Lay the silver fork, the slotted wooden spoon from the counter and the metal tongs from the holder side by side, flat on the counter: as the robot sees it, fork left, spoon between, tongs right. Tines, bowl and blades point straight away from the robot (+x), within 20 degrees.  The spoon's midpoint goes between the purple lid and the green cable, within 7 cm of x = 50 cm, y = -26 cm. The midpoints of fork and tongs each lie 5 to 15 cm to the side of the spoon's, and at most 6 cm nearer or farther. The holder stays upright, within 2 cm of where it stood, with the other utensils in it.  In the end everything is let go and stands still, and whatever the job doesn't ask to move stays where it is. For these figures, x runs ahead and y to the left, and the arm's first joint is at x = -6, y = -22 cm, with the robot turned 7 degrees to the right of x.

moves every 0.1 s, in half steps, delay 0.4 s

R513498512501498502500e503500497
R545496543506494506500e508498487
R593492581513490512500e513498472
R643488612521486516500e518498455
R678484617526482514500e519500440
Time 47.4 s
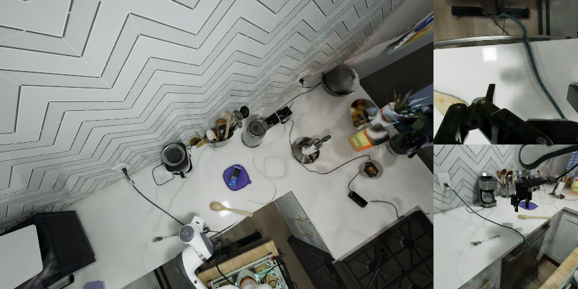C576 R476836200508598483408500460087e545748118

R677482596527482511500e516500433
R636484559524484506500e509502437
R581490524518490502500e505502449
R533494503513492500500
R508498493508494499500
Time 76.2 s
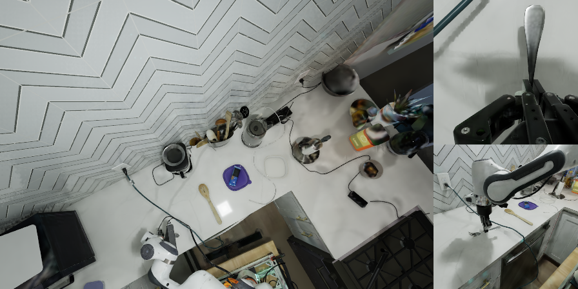C576 R419857190500600499523499403007e524757140

R521466516500522500493
R537458527502532499493
R558458538502542499493
R572462546502546499493
R582470549504550501493
R588480549504550499493
R593490547504552499493
R595494545504552499493
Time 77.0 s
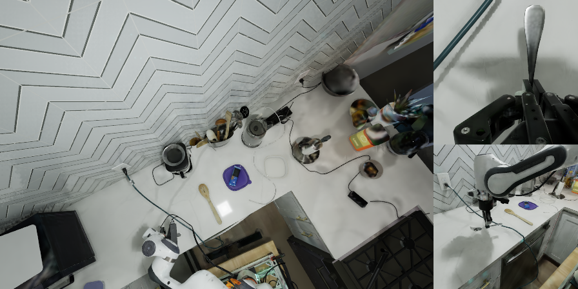C576 R424851196500600498508498400007e526756139

R595498545504552499493
R592498543504550499493
R590498544504550501493
R588498543504552501493
R588500545504552501493
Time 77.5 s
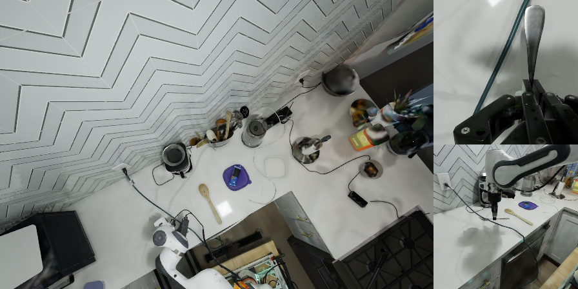C576 R439849209500600498476498403007e531754137

R586500545504552501493
R586502545504552501493
R585504546504552501493
R582512545504552501493
R579522544505552502493
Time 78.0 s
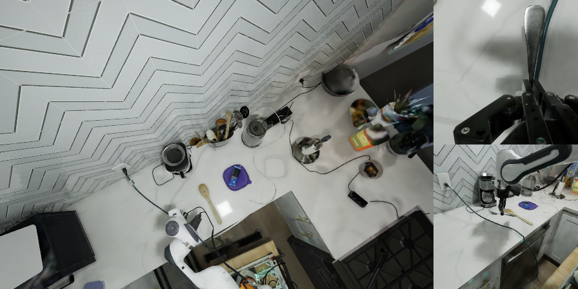C576 R454849220500600498450498414007e534753137

R573538537505550502493
R564552536507550502493
R551564529507548502493
R538572523507546502493
R525572516507536502493
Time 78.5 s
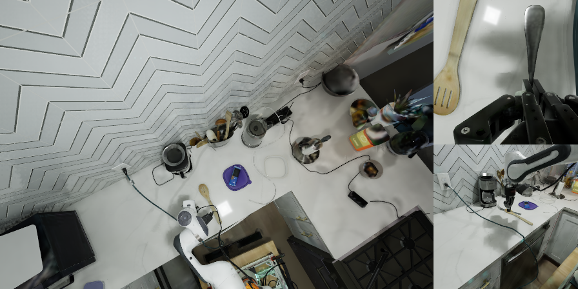C576 R468852229501600497427499432007e537752138

R517568513506526500493
R512560510506518500493
R512552509506512500493
R512536509508508499493
R511532507508506499493
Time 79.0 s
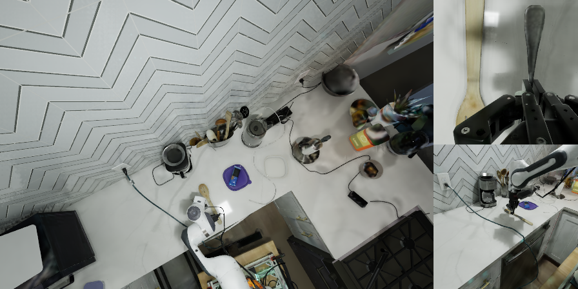C576 R473862232500600497415498448007e537753141

R511528507508506499493
R511524507508506499493
R511524507508504499493
R511526507508504497493
R511522507509504497493
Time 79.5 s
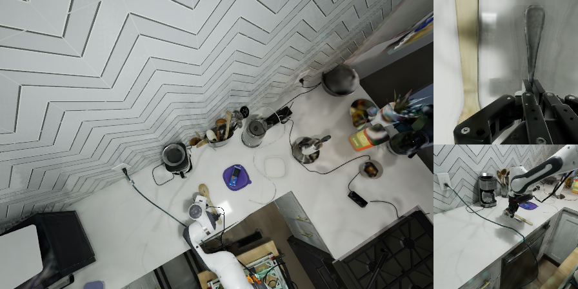C576 R473869233499600496413497450007e536754144

R511522507509504497493
R511522507510504498493
R510522505508504499493
R510520505508504499493
R510516505508504497530
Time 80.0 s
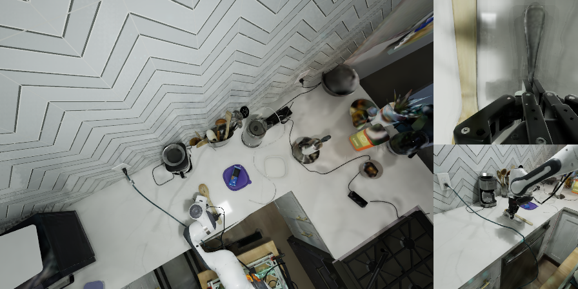C576 R474871233499600496413497451007e536755145

R510514505508504497530
R510510505508504497530
R509510507510504498526
R509508507510504498518
R510510505508504497509
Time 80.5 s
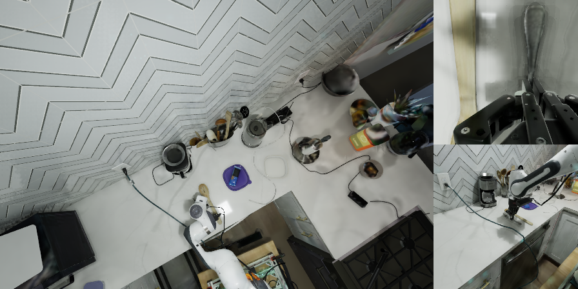C576 R474873233499600496413497451016e536755146

R511508500506504498500
R508504499
hold
R501496497
R499494496
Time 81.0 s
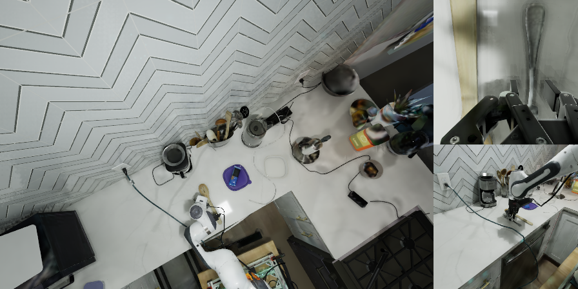C576 R474874234500600499412499452038e536755146

R499494496
R501494497
R501496497
hold
hold
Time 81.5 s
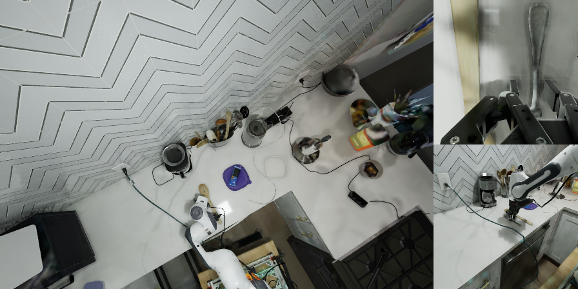C576 R475875234500600500412500452038e536755145

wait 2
R500490500
R500478500
R501454504503500501500
R505434507504498501500
R512418515511498502500
R516410522516496503500
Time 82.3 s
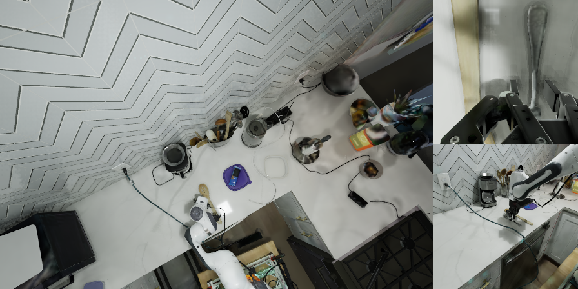C576 R475874234500600501412500452038e536754144

R527414533518496502500
R535422543520494503500
R541436555520492503500
R545448565523492505500
R547454572523492505500
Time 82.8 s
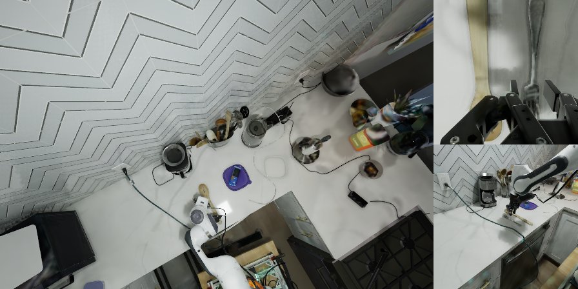C576 R475860238497599510412502453038e538752138

R546458575523490505500
R544458575523490505500
R544456575524490502500
R542456576524492502500
R542454576524492502500
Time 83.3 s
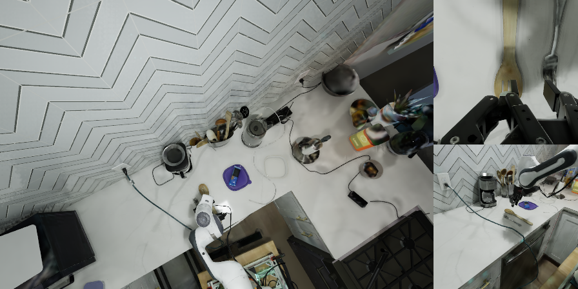C576 R483848250493597525412506452038e542750133

R542454576525492504500
R543454578525490504500
R542454581524490502500
R542454581524492502500
R540452581525492504500
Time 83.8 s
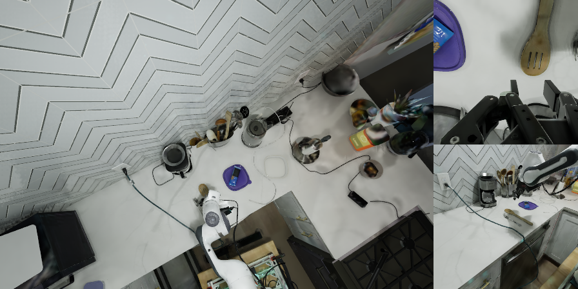C576 R491839263490591539413511452038e543750133

R537452585525492504500
R538452588523492505500
R535454592523492505500
R535456596523492505500
R533458599523492505500
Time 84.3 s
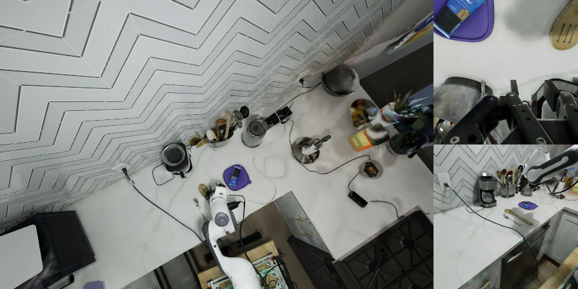C576 R498831275487584552414517452038e545750133

R534460600523492505500
R535460602523492505500
R533462597523492505500
R528468590520494503500
R522474579516494503500
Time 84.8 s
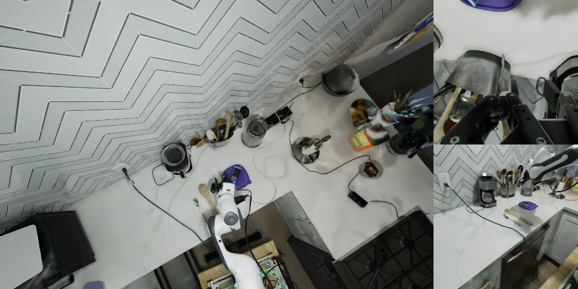C576 R505821287483575564414521453038e545751136

R514486563511496502500
R510488556509496501500
R508490550509496501500
R507490549509494501500
R509492548509494501500
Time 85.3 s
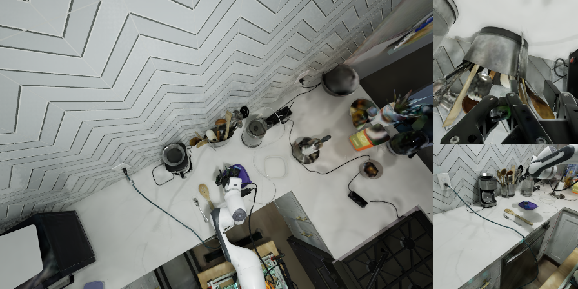C576 R511814298480567572415524454038e545752141

R507496544507496502500
R508496546507496502500
R509494548507496502500
R507496542507496502500
R505498538504496501500
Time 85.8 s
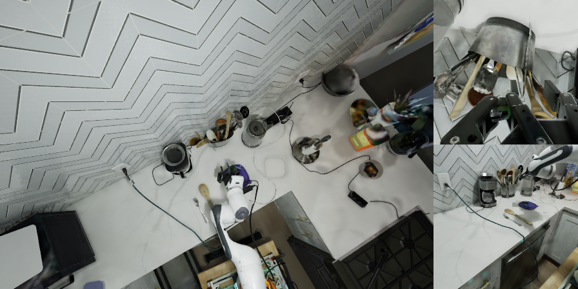C576 R513812302479563574415526454038e546753143

R501502533
R500504530
R499504528
R501504525
R502504525
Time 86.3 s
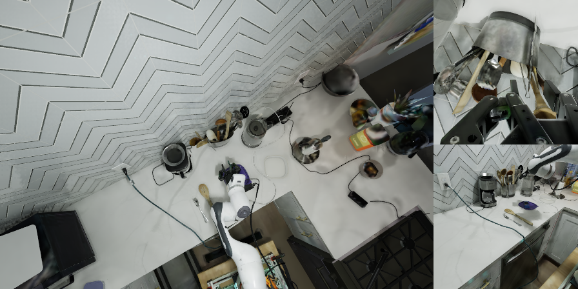C576 R514810304478562576415526454038e546754145

R502504518
R500502511
R497500503
R497498497
R498498494
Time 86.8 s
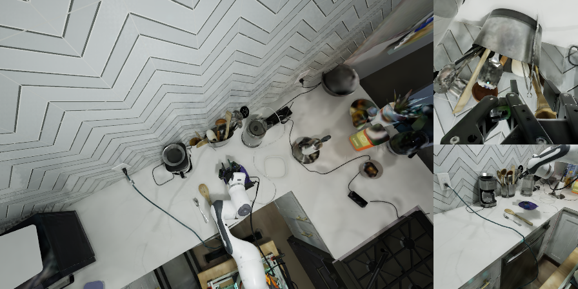C576 R514811307477561576416526453038e546754147

R500498494
R502498493
R502498493
R502500493
R502500493
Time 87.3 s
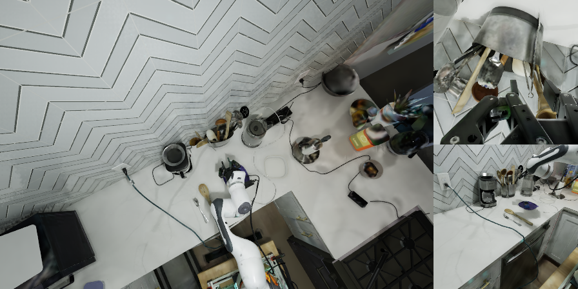C576 R514811308477561576416526453038e546755149

R502500493
R502500493
R494502502502502499500
R489508510503500501500
R476516528505500502500
R462524543508500504500
R448532563510500505500
R439536579511500507500
R435536591512500509500
R435534598512500509500
R436532600513502508500
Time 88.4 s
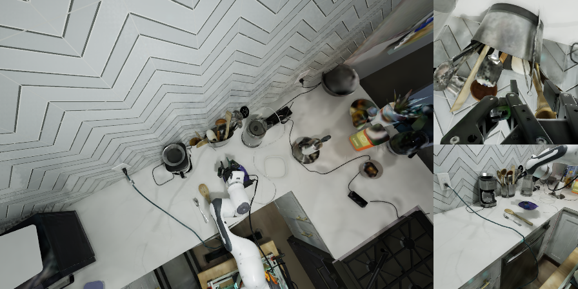C576 R510813311476558578416527454038e545758153

R436530600513502508500
R438532599513502508500
R442532598513500508500
R456524579511500507500
R465524574510502505500
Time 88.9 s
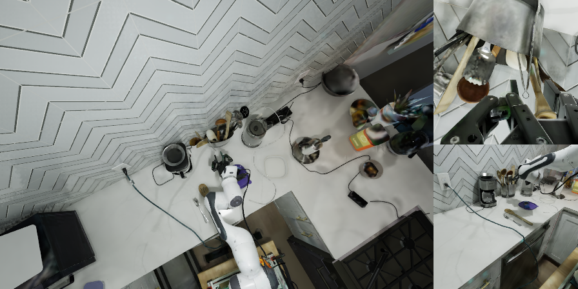C576 R501818322474553581415527455038e542764164

R467520567510502505500
R471514555508500504500
R472516553506500504500
R477516549
R479514542
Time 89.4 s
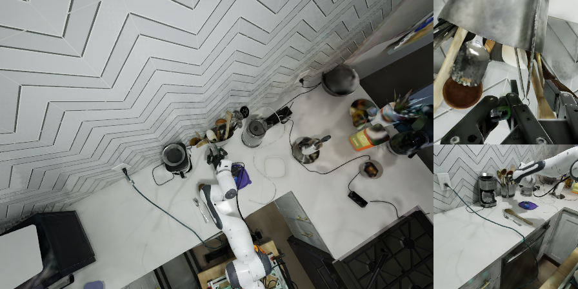C576 R494823333472548583414527456038e539774174

R478516540
R479518535
R480516533
R481518530
R483518530
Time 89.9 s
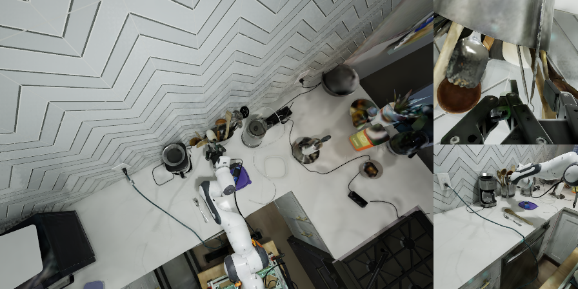C576 R492824338471546584414526456038e537780179

R484518527
R484520527
R485518523
R485516518
R486514514
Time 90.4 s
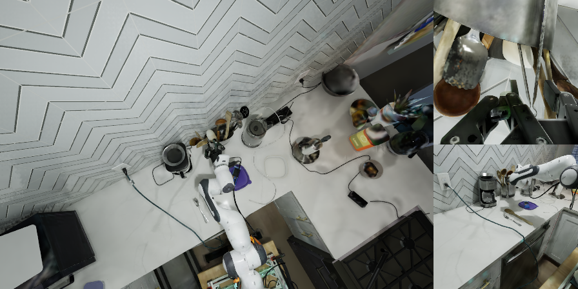C576 R491825341471544585414526457038e536784181

R487514511
R489514510
R489514510
R491514510
R493510509
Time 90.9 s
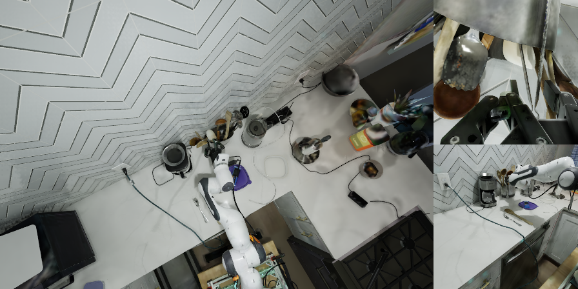C576 R490825343471544585414526457038e535786182

R496504506
hold
hold
hold
hold
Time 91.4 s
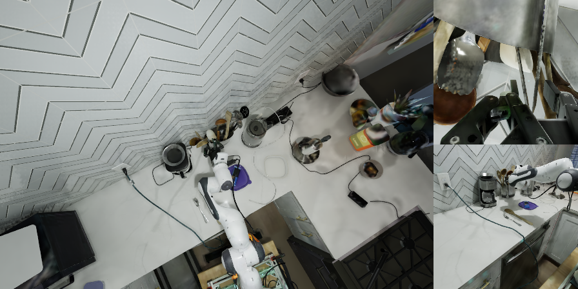C576 R489828344471546584414526456038e535787183

R501500497
R501502497
R501502497
R501502497
R501502497
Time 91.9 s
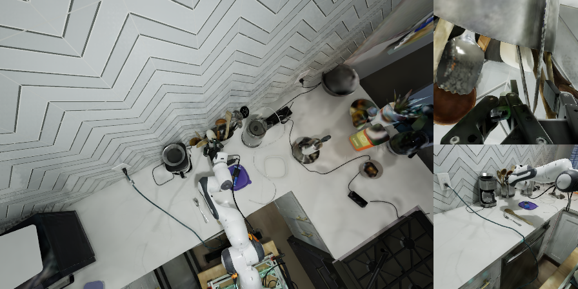C576 R489827344471545584414526456038e534788184

R501502497
R501502497499500498462
R501502497499500498462
R501500497499500498465
R501500496500500500475
R501500496500500500479
R501500496500500500479
R501500496500500500479
hold
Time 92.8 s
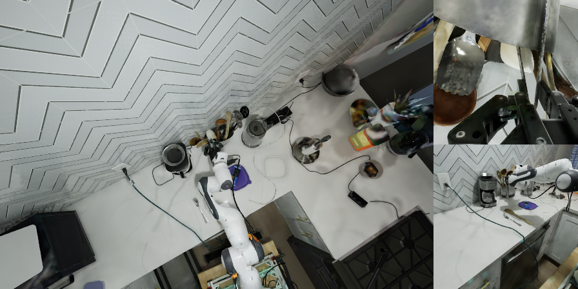C576 R489827344471546584414526456021e534788183

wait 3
R501492496
R501486496
R501474496
R501462497
R503448497498500505490
R504442499495502508490
R509434501490502514490
R512428504490502519490
R513418506490502520490
R509410507492500520490
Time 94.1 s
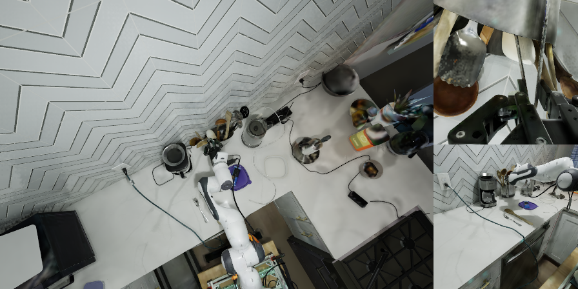C576 R489821344471546584413524456021e535785182

R503404509495500515490
R499400509497498510490
R497400510498498507490
R498400511
R498400511
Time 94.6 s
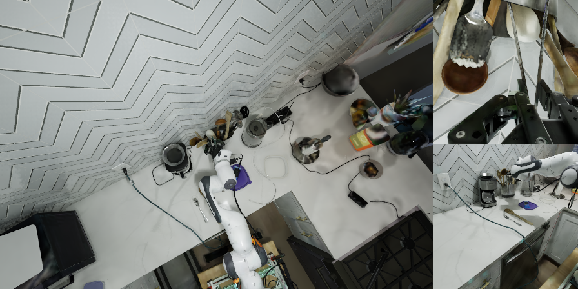C576 R491809343469547582411516457021e537782180

R496400512
R494410513
R494420513
R493446515
R493468517
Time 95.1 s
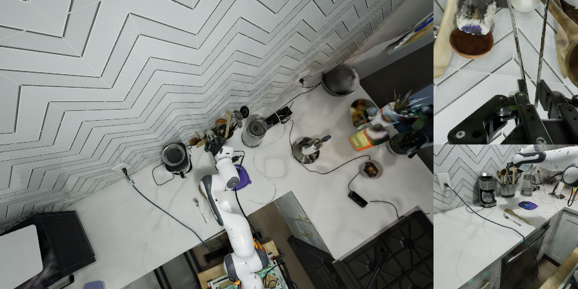C576 R491792343467548581411513456021e537780179

R493486517
R492496520
R492496518
R493490517
R496476512507500502490
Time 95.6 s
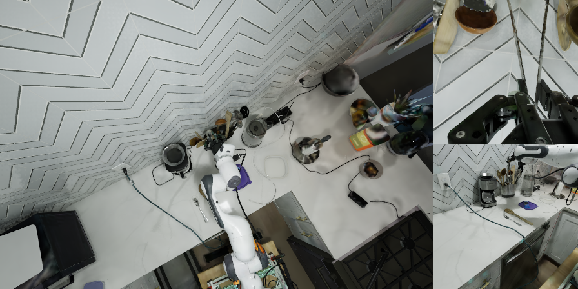C576 R492783342467548581411513456021e537781179

R498462507507500502490
R501458502507500502490
R502466499
R503484497
R501498497
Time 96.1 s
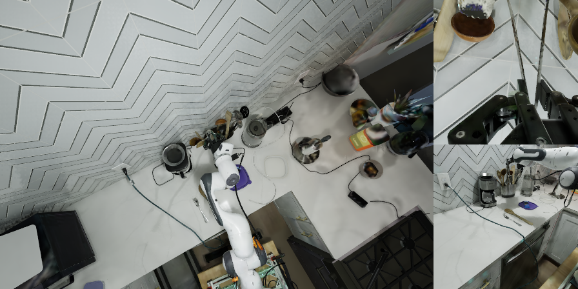C576 R490785345467548581411513456021e536784181

R501506497
R501506497
R501506497
R501506497
R501504497
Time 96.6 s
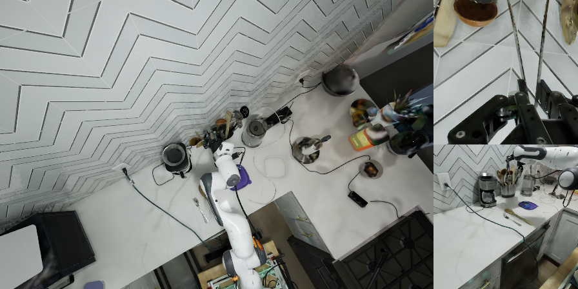C576 R490782345466546582411513456021e536784181

R501504497
R501502497
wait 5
R508498487
R512498474
R522498454
R528496435
R530502419497508510490
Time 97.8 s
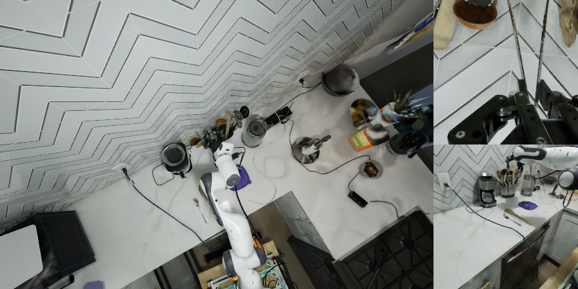C576 R491783344467547582411513456021e537782180

R532506406493516515490
R531514402487526524490
R531518402484534531490
R530522406482538534490
R529524409482540534490
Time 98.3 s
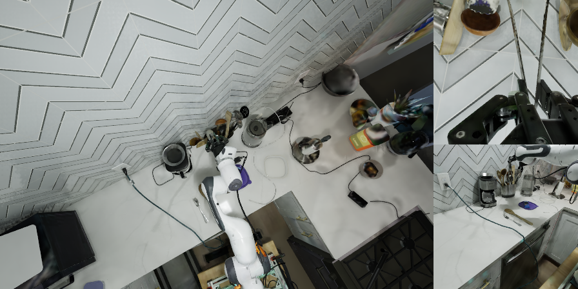C576 R495782337468547583409511459021e538773172

R526526414484540533490
R523528417485540535490
R520530420485540535490
R516530422486538537490
R512530426488538536490
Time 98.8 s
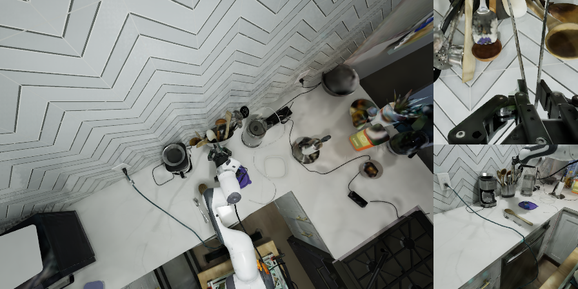C576 R501786323479552583402489482021e539761158

R508530427488538536490
R507532430486536537490
R503534431486536537490
R503536433483536536490
R504536435482538534490
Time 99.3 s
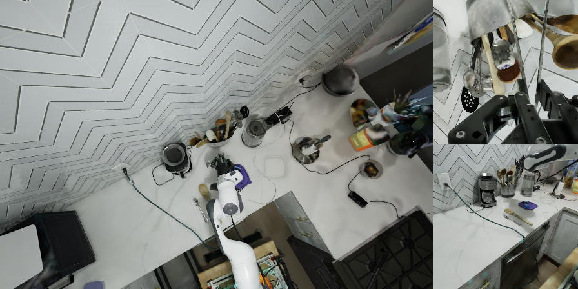C576 R507793311490557581406467511021e540755147

R502536435482538534490
R501534438482538534490
R502534440484538533490
R502534442484538533490
R501534442484538533490
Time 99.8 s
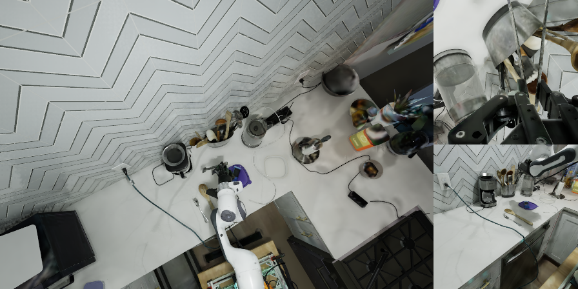C576 R511803300496564577422450538021e544752140

R501534442485538535490
R499534443485538535490
R498532441484536533490
R498532441484536533490
R497532444483538536490
